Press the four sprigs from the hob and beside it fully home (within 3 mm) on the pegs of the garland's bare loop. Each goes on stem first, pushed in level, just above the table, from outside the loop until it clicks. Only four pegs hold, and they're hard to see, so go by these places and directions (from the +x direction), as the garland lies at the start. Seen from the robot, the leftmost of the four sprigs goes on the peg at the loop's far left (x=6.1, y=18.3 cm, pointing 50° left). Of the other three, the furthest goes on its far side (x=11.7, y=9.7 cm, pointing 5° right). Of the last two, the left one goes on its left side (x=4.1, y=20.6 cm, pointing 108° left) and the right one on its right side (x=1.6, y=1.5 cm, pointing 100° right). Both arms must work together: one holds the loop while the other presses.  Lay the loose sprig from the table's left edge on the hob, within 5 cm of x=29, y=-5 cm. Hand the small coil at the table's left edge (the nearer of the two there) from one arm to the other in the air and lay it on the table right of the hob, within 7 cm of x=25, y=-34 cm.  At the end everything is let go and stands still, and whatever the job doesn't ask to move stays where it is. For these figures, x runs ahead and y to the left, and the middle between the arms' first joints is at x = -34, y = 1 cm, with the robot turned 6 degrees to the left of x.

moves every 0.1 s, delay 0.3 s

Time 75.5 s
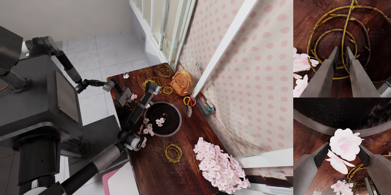C558 R501742380496600501444499417047e470675297 L466741378531594484452500412009e370712419

R495500498e502501498
R496500498499500500490e503500498
R497500498
R497500498
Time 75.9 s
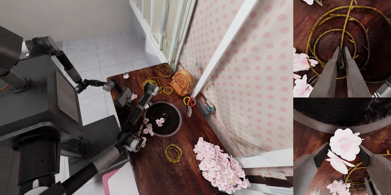C558 R499742379496600501444499417047e469677296 L466741377530594484452500413005e370712419

R496500498
R496501499
R497500499
R497500499
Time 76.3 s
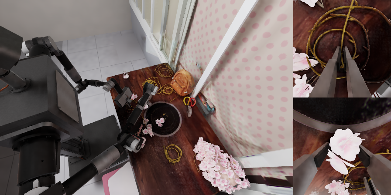C558 R498742378497600500444498417047e469678295 L466741377530594483451500413005e370712419

R498500499
R498500499
R498500499
R498500499
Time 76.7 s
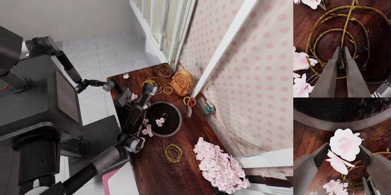C558 R496742378497600500444498417047e469678295 L466741377530594483451500413005e370712419

R497500499e505500497
R497500499e505500497
R499501498
R498501499
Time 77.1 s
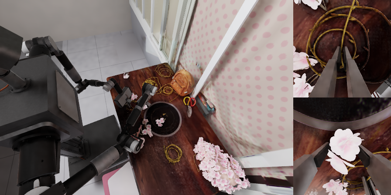C558 R496742377497600500444498417046e469679294 L466741377530594483451500413005e370712419

R497500499
R497500499
R498500499
hold
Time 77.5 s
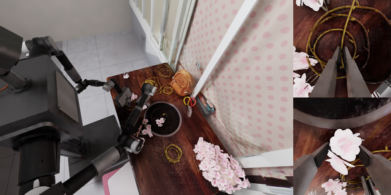C558 R495742377497600500444498417046e470679293 L466741377530594483451500413005e370712418

hold
hold
hold
R500500500500500500518
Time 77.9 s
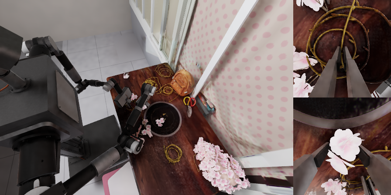C558 R495742377497600500443498418046e469680293 L465741377530594483451500413005e370712418

R500500500500500500518
R499500500500500500506
hold
hold
hold
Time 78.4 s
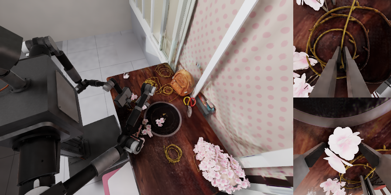C558 R494742377497600500444498417064e469680293 L465741377530594483452500412005e370712418

R501495500
R501489500
R501486500
R501486501
R501487501
R502487500
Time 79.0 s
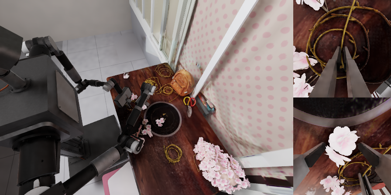C558 R494740376497600499444498417064e470679293 L465741377530594483452500412005e370712418

R501486500500500500506
R501486500500500500506
R501487501500500500508
R500487501500500500507
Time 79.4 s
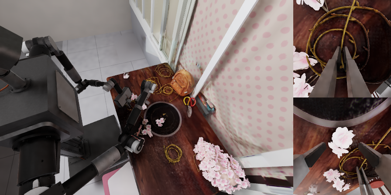C558 R494734376497600499445498417065e471678294 L465741377530594483452500412005e370712418

R500486500500500500508
R500486500501500500507
R500492500
R501498500
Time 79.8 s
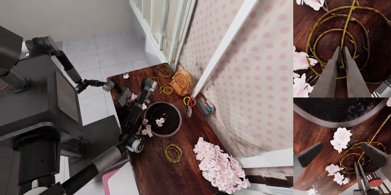C558 R494729376496600499445497417078e472676295 L465741377530594483452500412005e370712418

hold
hold
hold
hold
